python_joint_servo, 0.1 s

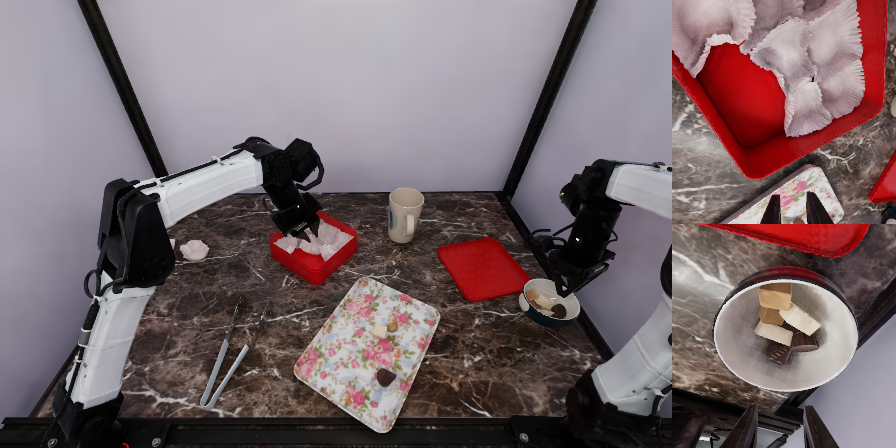R joints -10 95 74 -78 6 -38, 246 -471 115, -17 -5 -98, 43 -90 -3, 31. L joints -39 129 124 -66 6 -73, 391 66 134, 17 -29 -94, 52 -78 34, 18. Camera -171 -3 652, 76 1 -65, 0 -100 -1
right.servo_j([-0.173, 1.652, 1.292, -1.360, 0.097, -0.670])
right.gripper.move(0.031)
left.servo_j([-0.673, 2.254, 2.159, -1.146, 0.113, -1.270])
left.gripper.move(0.018)

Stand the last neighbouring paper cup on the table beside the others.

left.servo_j([-0.675, 2.283, 2.155, -1.115, 0.093, -1.275])
left.gripper.move(0.019)
